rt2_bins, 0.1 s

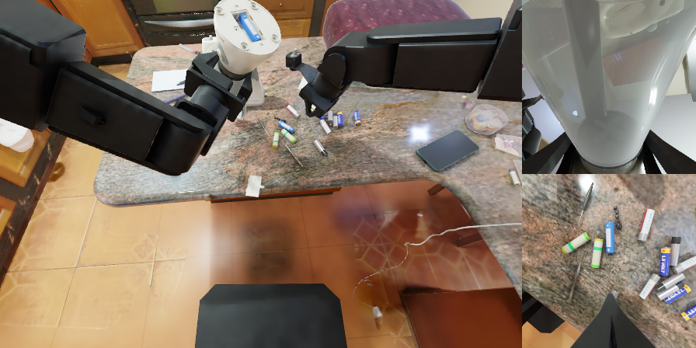R 622 -90 106, 17 19 -97, 75 -67 0, 0. L 609 77 245, 93 -37 5, 32 85 43, 58. Base. Camera 217 26 520, 49 1 -87, -1 -100 -1

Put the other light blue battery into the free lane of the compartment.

0 127 128 117 127 129 128 255 128 128 128 128 128 128 210 128 128 128
